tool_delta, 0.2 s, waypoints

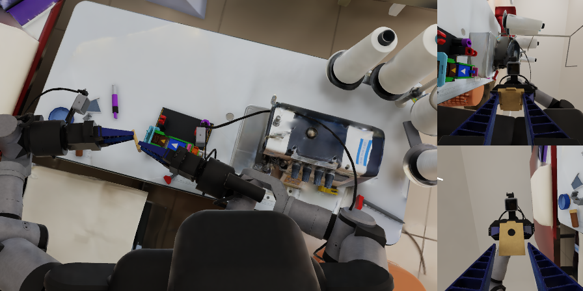R -188 924 169, -88 -8 47, -12 99 -5, 50. L -220 923 197, 98 13 12, 12 -99 5, 38. Camera 1159, 0 98 18, 100 0 0

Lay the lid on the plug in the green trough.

R501500504500500500501 L500500500500500500462
